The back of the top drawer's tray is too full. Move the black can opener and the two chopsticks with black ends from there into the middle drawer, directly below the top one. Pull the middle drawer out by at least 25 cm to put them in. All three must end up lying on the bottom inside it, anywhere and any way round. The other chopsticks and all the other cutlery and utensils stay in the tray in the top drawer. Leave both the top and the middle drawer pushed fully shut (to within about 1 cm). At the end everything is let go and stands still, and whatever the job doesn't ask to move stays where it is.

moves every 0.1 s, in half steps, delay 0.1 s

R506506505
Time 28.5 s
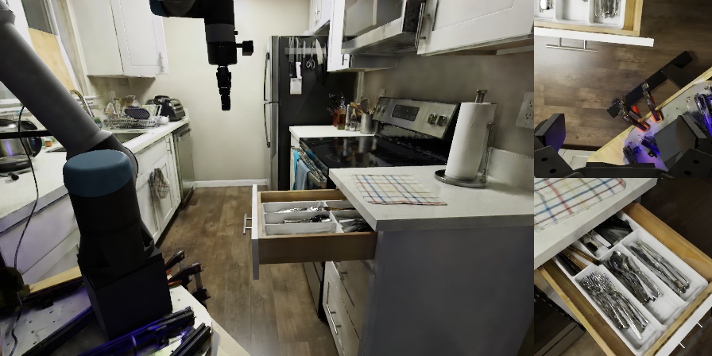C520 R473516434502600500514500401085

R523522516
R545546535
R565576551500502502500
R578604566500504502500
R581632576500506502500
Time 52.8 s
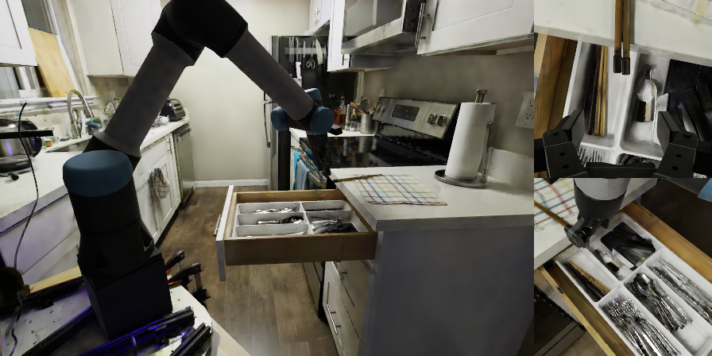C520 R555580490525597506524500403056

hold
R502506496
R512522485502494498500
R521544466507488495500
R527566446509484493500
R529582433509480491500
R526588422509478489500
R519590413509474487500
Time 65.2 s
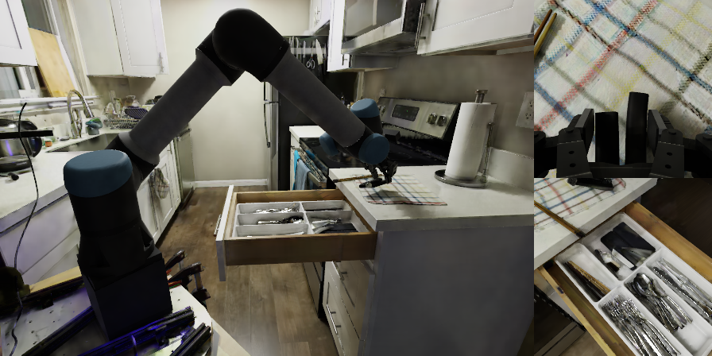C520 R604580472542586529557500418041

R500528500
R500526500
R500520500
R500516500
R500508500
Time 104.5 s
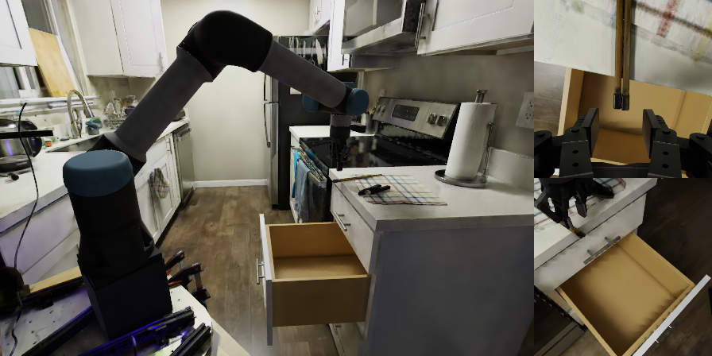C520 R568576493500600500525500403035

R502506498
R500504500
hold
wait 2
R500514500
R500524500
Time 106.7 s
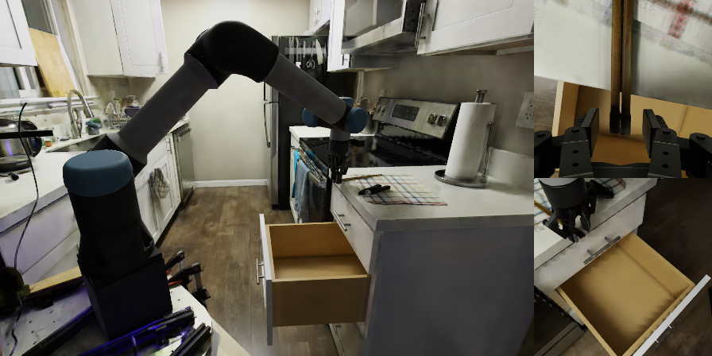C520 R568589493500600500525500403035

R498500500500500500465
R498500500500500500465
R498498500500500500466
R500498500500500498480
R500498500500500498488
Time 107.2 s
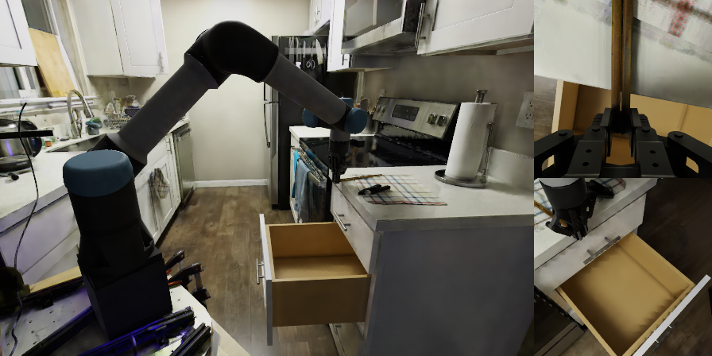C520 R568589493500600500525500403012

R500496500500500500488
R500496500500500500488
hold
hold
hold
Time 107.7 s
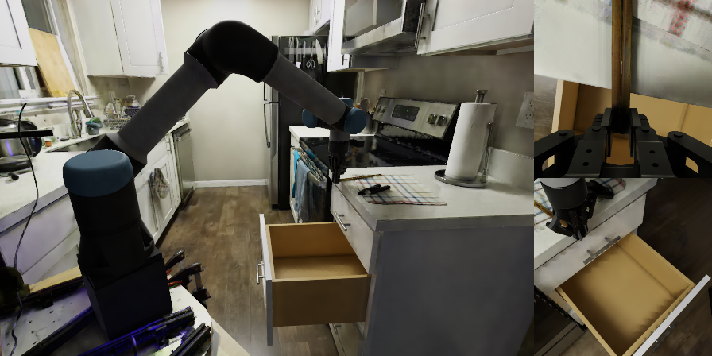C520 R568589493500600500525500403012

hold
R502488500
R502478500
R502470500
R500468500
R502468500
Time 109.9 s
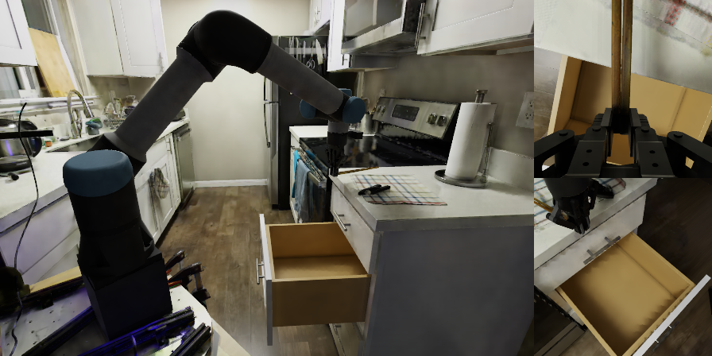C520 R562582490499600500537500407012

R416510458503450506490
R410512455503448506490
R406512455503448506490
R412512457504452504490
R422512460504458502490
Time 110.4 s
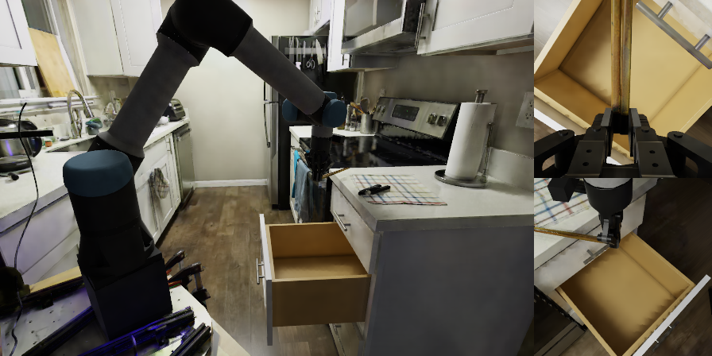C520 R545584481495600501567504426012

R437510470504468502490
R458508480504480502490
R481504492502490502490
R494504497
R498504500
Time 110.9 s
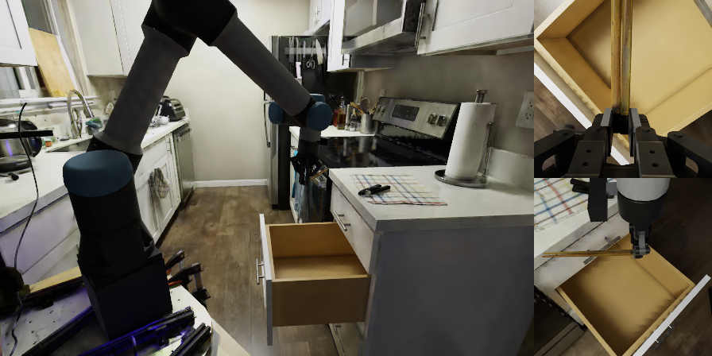C520 R534585476493600502580507441012

R498504500
R498504500
R498504500
R498504500
R498504500
R498504500
R498504500
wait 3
R504516498
R515556495500490502490
R527612489500480502490
R534668479502468502490
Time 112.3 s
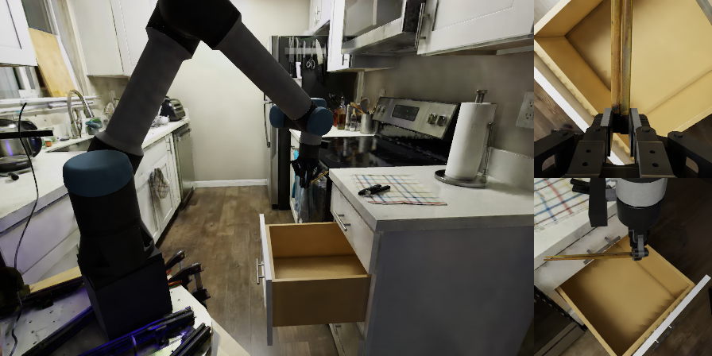C520 R536594475492600501584507446012

R531712467502464502490
R519744454502456504490
R500762442502454504490
R478762434502452504490
R459750428504454504490
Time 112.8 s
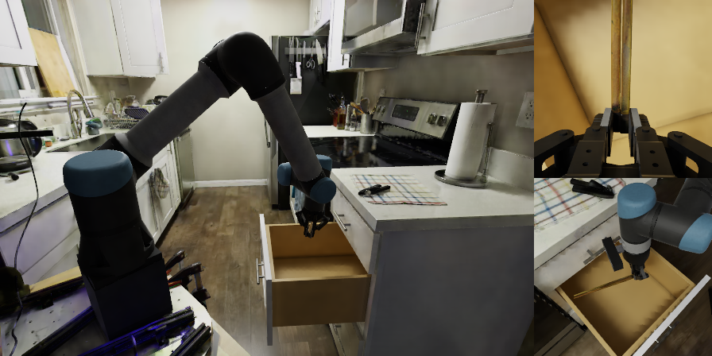C520 R539648465489599500597510476012

R445724426503458506490
R440688434504464504490
R445642446502472502490
R461586466500482500490
R483536484500494502490
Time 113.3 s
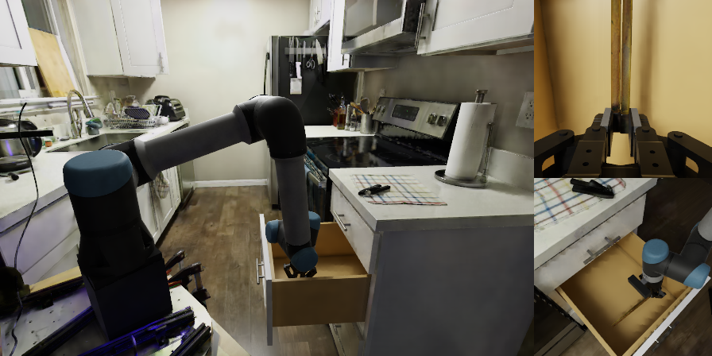C520 R527686452486599500599514502012

R496508496
hold
hold
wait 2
R502510498
R502518498
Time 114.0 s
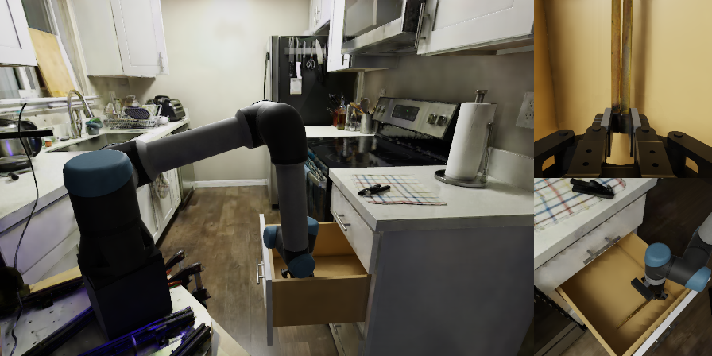C520 R526689451486599499599514503012

R502524500
R502524500
R502524500
R500524500
R500520500
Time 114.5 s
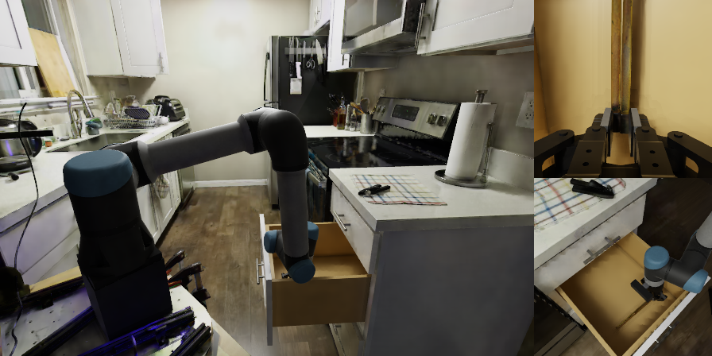C520 R526694451486599499599514503012

R500516500
R500508500
hold
hold
hold
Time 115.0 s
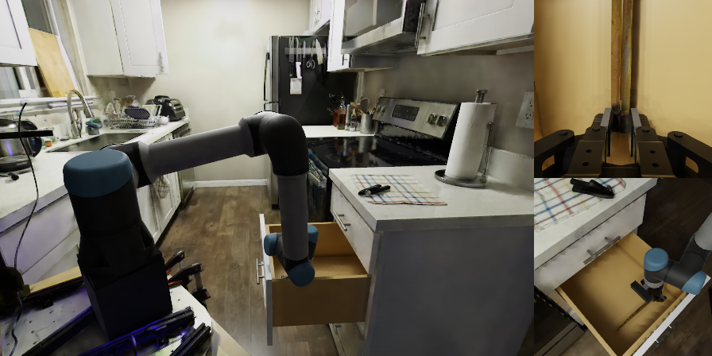C520 R526697451486599499599514503012

R500500500500500498523
R500500500500500498523
R500500500500500500523
R500500500500500502514
hold
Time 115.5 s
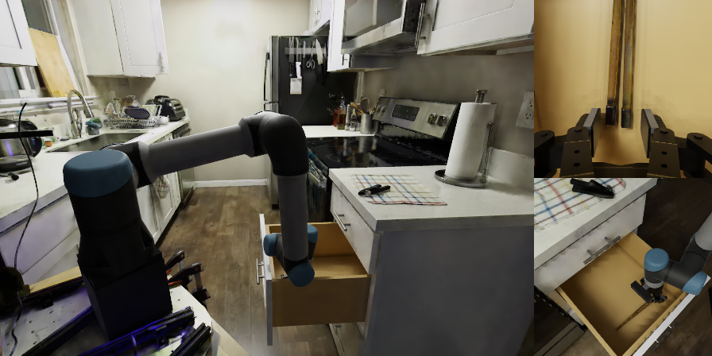C520 R526697451486599499599514503034

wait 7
R500490500
R500480500
R502470500500500498529
R504466502500500498529
R504462502500500498528
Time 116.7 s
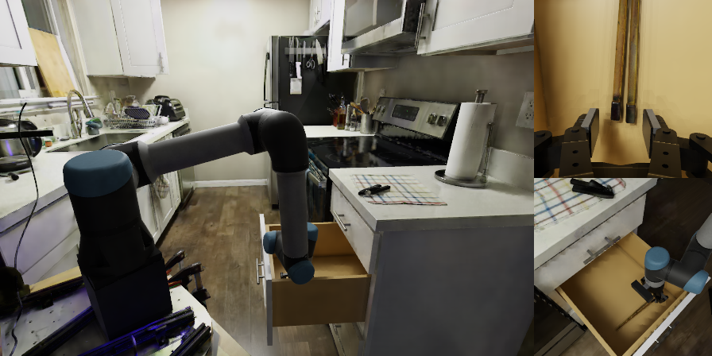C520 R525694451486599499599514503041

R506460503500500500517
R506460503500498500505
R506464503
R504476502
R504486502
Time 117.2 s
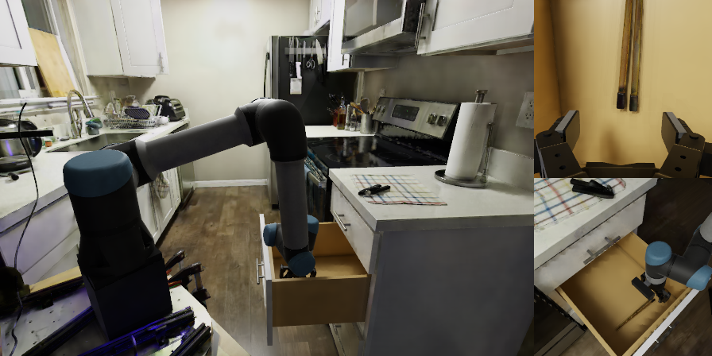C520 R525686451485599499599515504063

R506494503
R506494503
R504496500
hold
hold
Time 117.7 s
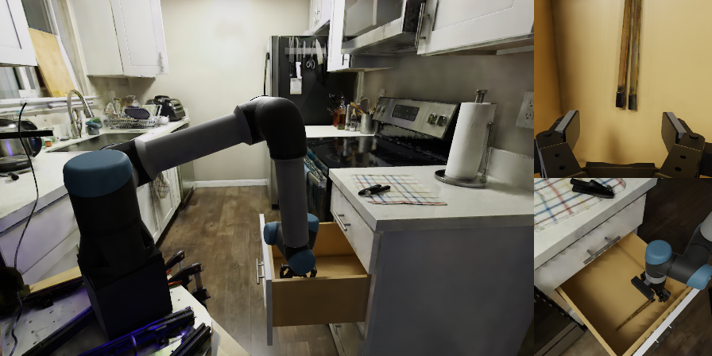C520 R526686451485599499599515504063

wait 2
R510486505500502498500
R531446513
R560388524500506498500
R581328534498510500500
R587280539498512498500
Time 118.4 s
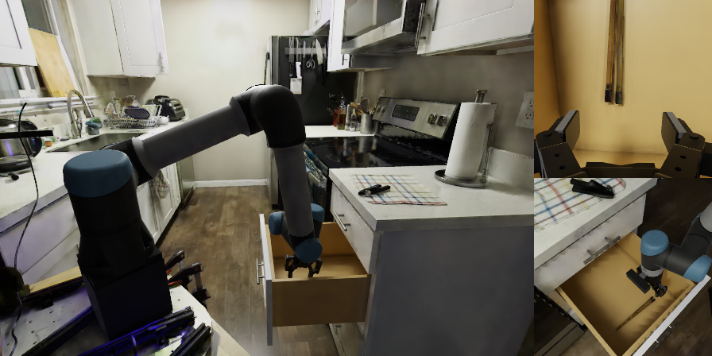C520 R533673454486599499599514502063

R579244536498512498500
R560224528500512498500
R534220519500514498500
R509236511500514498500
R492270503500512498500
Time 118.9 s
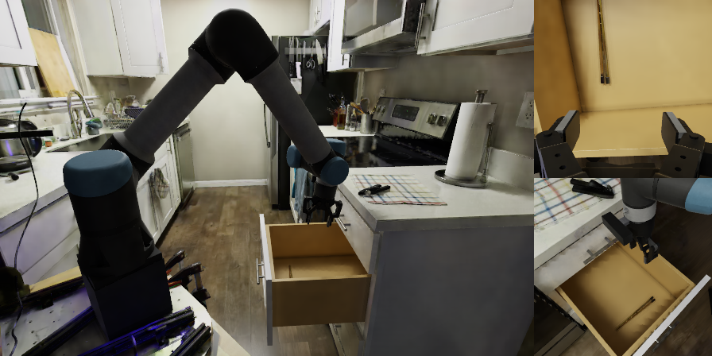C520 R546614460487599500599513492063

R482320498500508498500
R484386498
R492450501
R498490502
hold
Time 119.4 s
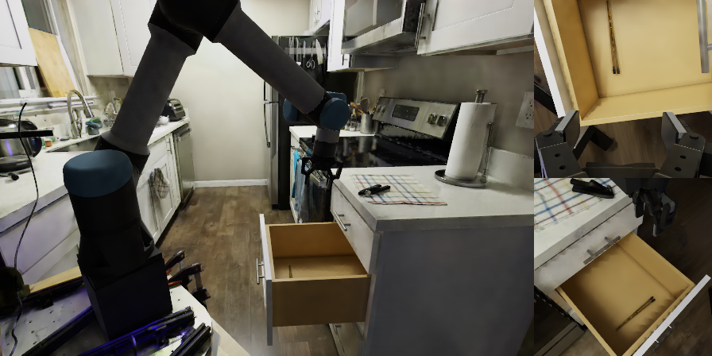C520 R544583460489599500599511487063

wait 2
R510500503500504500500
R539496510498514500500
R579490518496530498500
R616486526496544496500
R640482526495554493500
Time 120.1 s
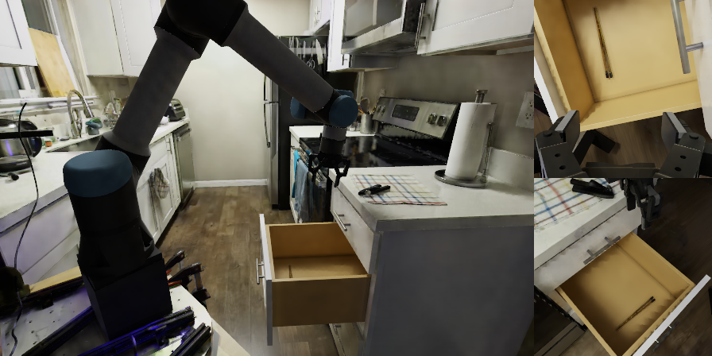C520 R556580463491600500595509472063

R652480525495558491500
R655482521495562491500
R645486518497562494500
R629488513497560494500
R606494506498552496500
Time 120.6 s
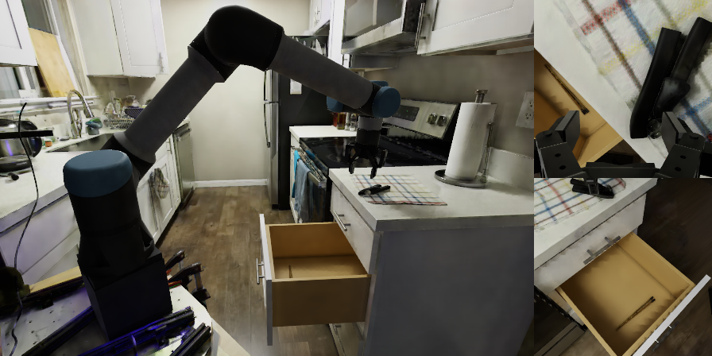C520 R587575468497600500575502434063

R580500502498540496500
R550504499500526498500
R520508498498512500500
R504510496
R500510496
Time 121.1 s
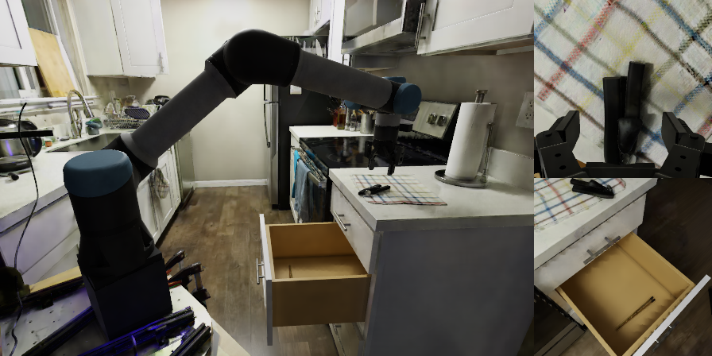C520 R600573470501600500557500418063

R500512498
R500512498
R500512498
R500506498
R500504498
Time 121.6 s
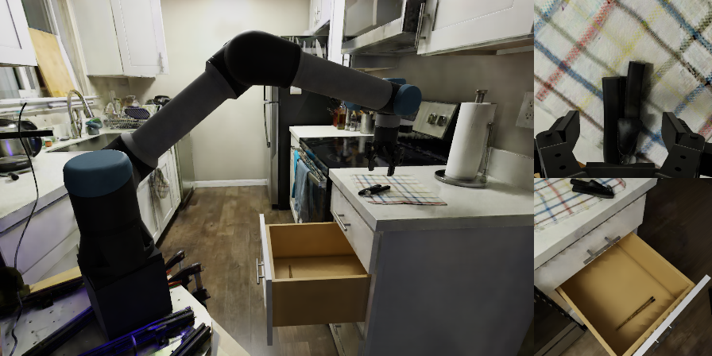C520 R600574469500600500557500418063

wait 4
R500512500
R500524500
R500530500
R500532498
R498534498
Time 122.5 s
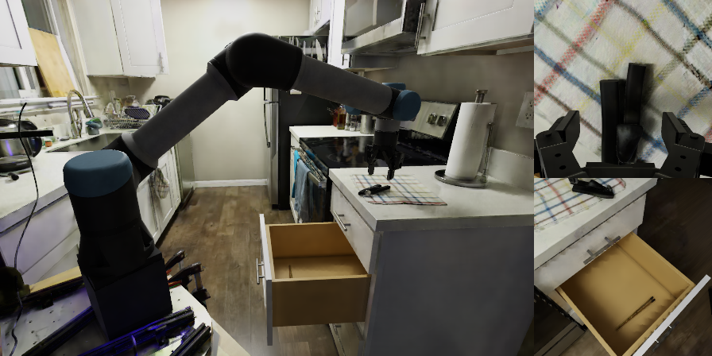C520 R601578469500600500557500418063

R498534500
R498530500
R500528500
R498528500
R498524500
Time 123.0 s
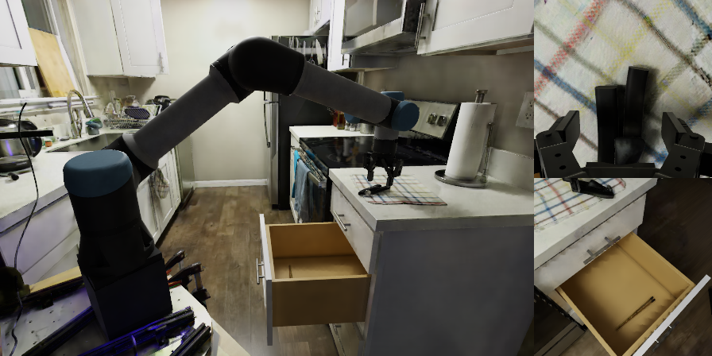C520 R601584469500600500557500418063

R498518500
R498516500
R498512500
R498506500
hold
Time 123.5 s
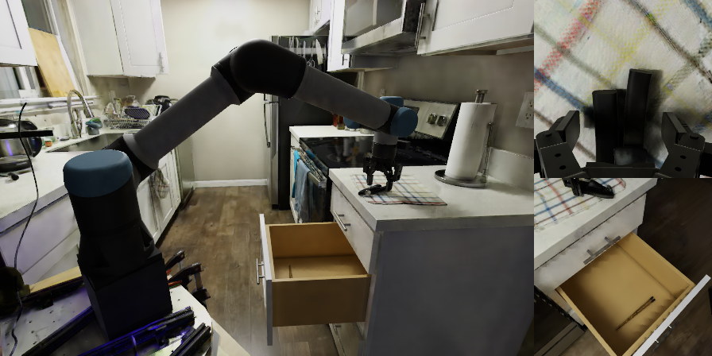C520 R601587469500600500557500418063

hold
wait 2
R500502502500502500460
R500502502500502500460
R500500500500500500460
R500498500500500500460
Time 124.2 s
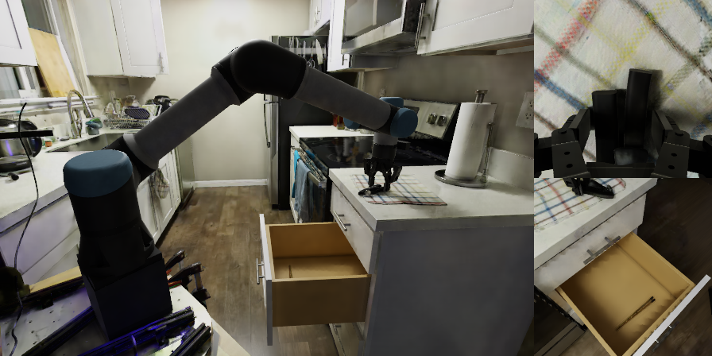C520 R600588469500600500557500418041

R500498500500500500460
R500498500500500500460
R500498500500500500460
hold
hold
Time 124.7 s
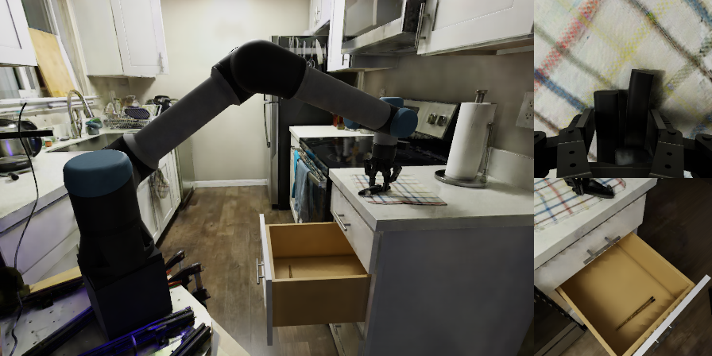C520 R600588469500600500557500418041

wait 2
R500488500
R500478500
R500470502
R502466502
R504462502
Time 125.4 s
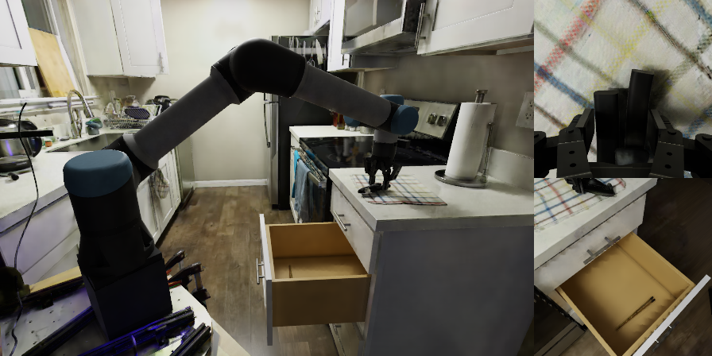C520 R600586469499600499557500418041

R504460500
R504470500
R502480502
R504488502
R504488500
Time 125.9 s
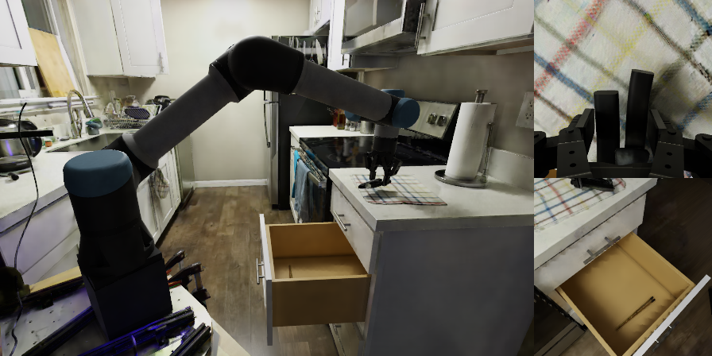C520 R600582469499600499557500418041

R504488500
R502490500
R502492500
R502494500
hold
hold
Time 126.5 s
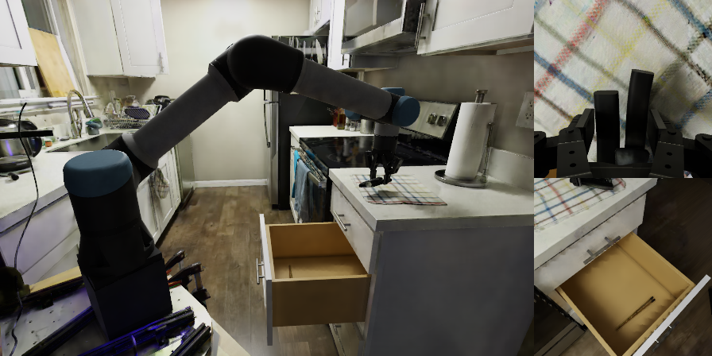C520 R600580469500600500557500418041

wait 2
R491500505500496500490
R468502517502482500490
R432506534502464502490
R397510548502446502490
R368516557500434504490
R346518555502426504490
R332518550502424504490
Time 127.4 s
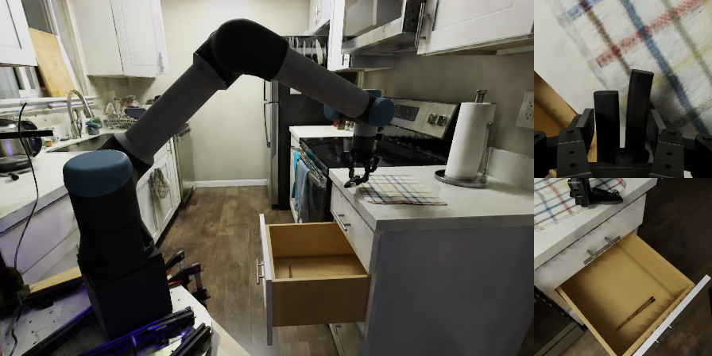C520 R577583479498600500585502448041

R327518539504424504490
R334518530502428502490
R352518517502436504490
R382514510502450502490
R425510505502470502490
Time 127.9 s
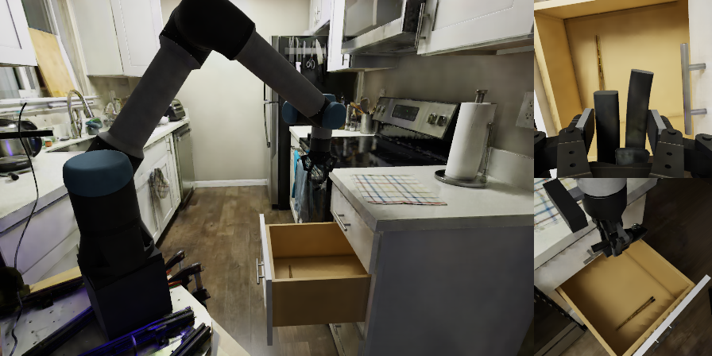C520 R545586485496600500600504495041

R466506503502486500490
R490504501
R496504502
R496504502
R496504502
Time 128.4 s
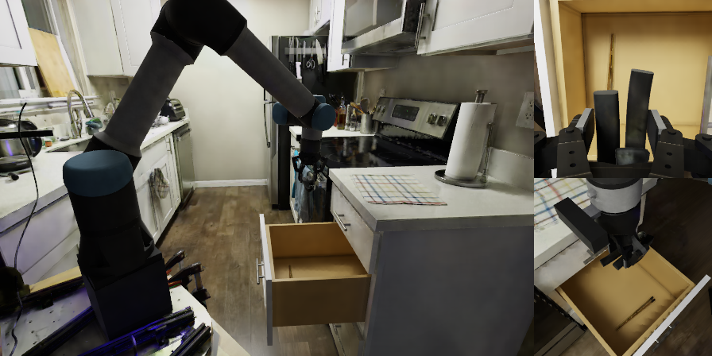C520 R538587485495600500600505505041

R498502500
hold
R504514502
R515548512
R530600521
R539654528
R541700528
R534736525498498502490
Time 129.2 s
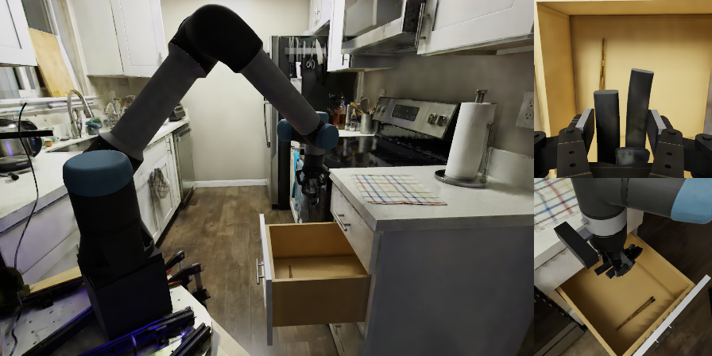C520 R543606489496600500600504505041

R518760518
R499770506
R482764494500498500490
R469744485
R460712480
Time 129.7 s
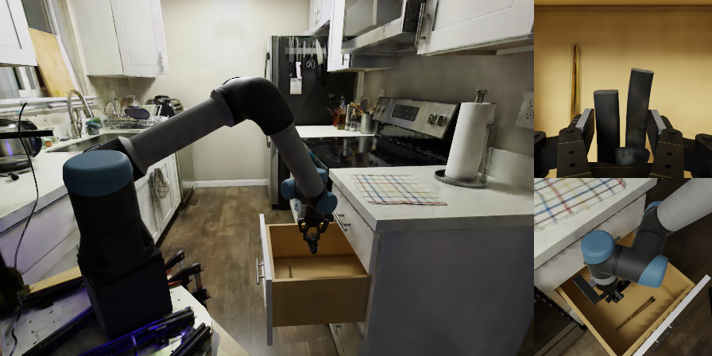C520 R545668491496600500600504506041

R460664480
R469608485500498502490
R483552490
R492518495
R496508498
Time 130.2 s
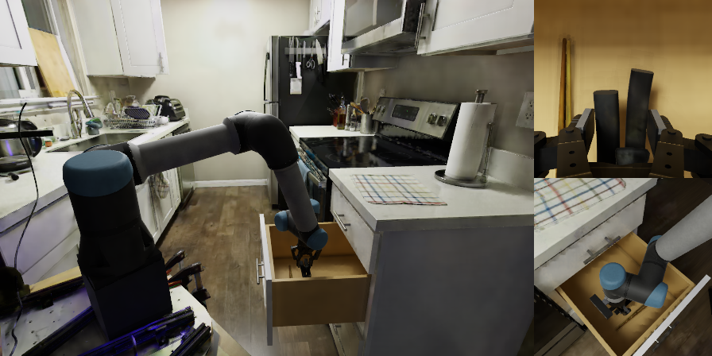C520 R540689489495600500600505507041

R496508498
R496508498
R494508495
R496506498
R498504498
hold
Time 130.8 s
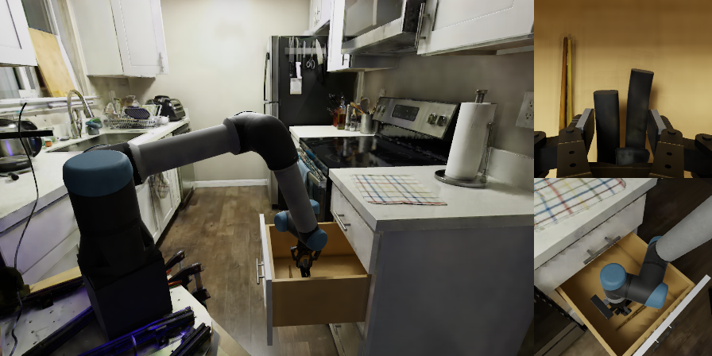C520 R539690488495600500600505507041

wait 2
R500510498
R500518500
R500524500
R500522500
R500524500
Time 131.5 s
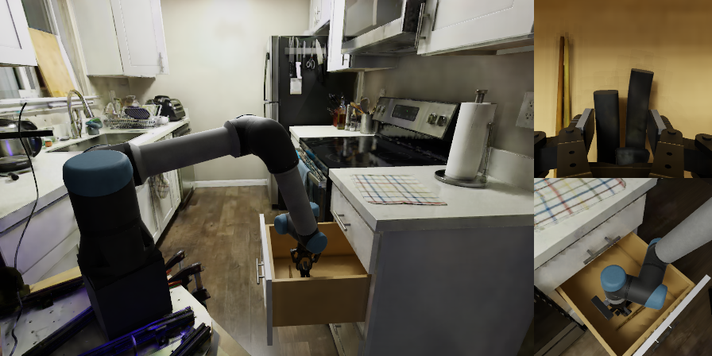C520 R539693488495600500600505507041

R502524500
R502518500
R502512500
R502506502
R502504502
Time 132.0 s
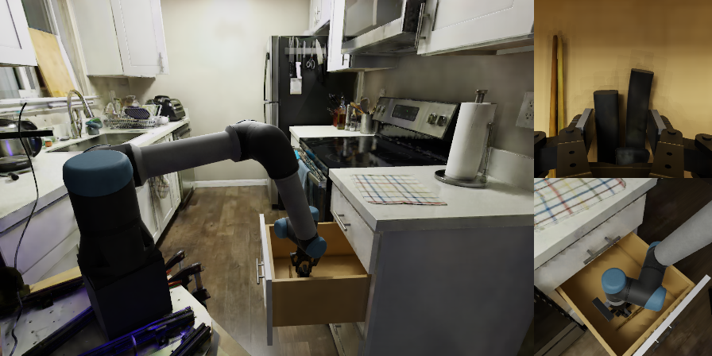C520 R539697488495600500600505507041

hold
hold
R502500500500500500521
R502500500500500500521
R500500500500500500521
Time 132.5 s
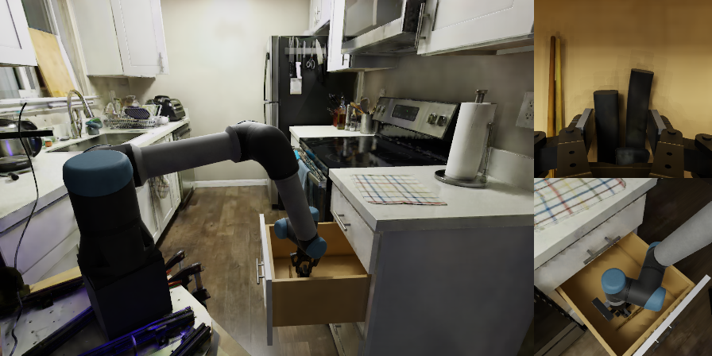C520 R539697488495600500600505507043

R500500500500500500516
hold
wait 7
R500488500
R500478500
R500468500
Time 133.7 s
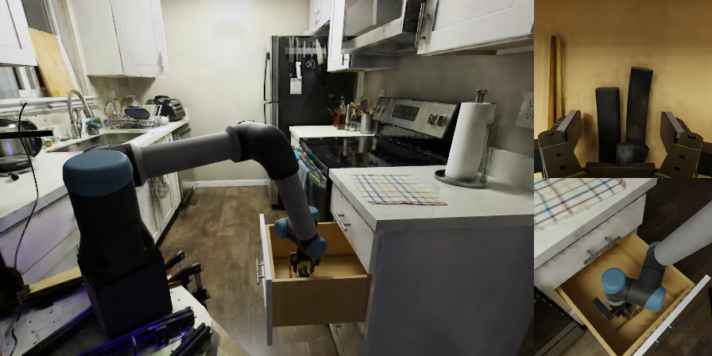C520 R539696488494600500600506507061

R504462502
R506462503
R508460505
R506460505
R508460505
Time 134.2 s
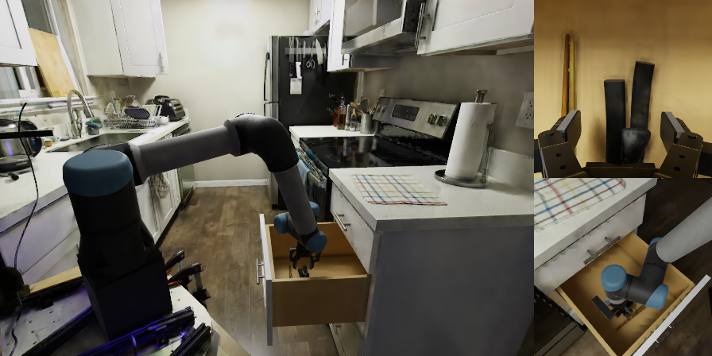C520 R538690488494600500600506507061

R508462505
R508460505
R508460505500500498460
R508460505500500498460
R508472505500500498460
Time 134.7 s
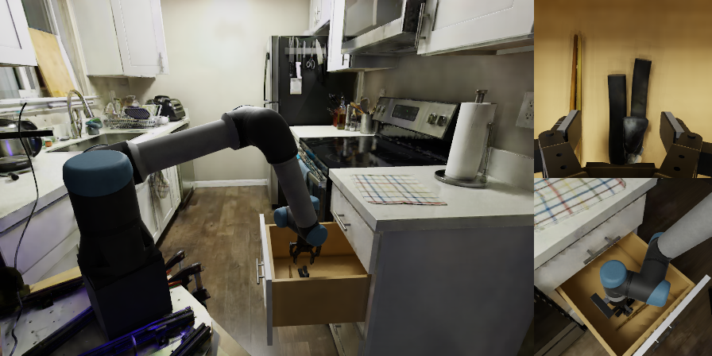C520 R539684488494600499600506507046

R506480505500500498460
R506488505500500498468
R506488505500500498479
R508490505502500498492
R508490505
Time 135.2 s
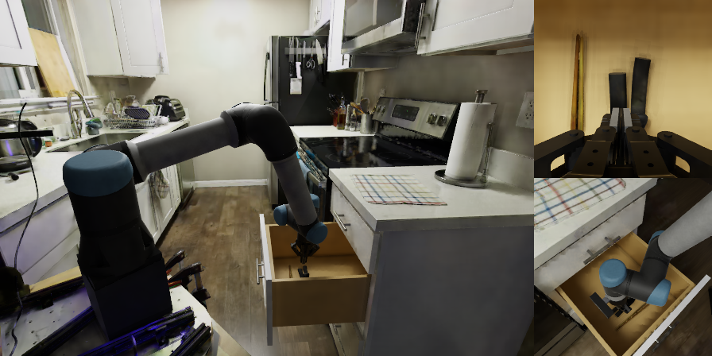C520 R539682488494600499600506507001

R506492503
R502494500
hold
hold
hold
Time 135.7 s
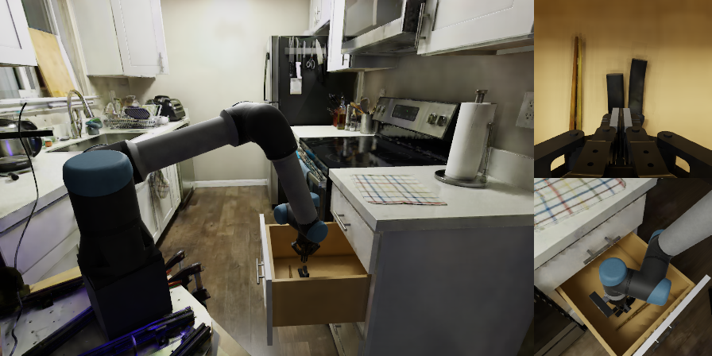C520 R539681488495600500600505507001

hold
R489484511496500498499
R454440538491500487499
R403380571484500474499
R352326592484500460499
R314294590487500452499
R296284570495500447499
